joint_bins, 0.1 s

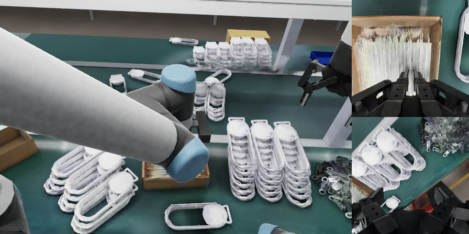R joints -204 -116 117 -90 -89 18, 330 -284 302, -2 2 -100, -67 -75 0, 85. L joints -233 -83 130 -137 -90 32, 362 37 69, 1 0 -100, -100 -10 -1, 9. Camera -92 39 632, 76 0 -65, 3 -100 3

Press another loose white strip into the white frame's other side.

128 128 128 128 128 128 255 128 128 128 128 128 128 26
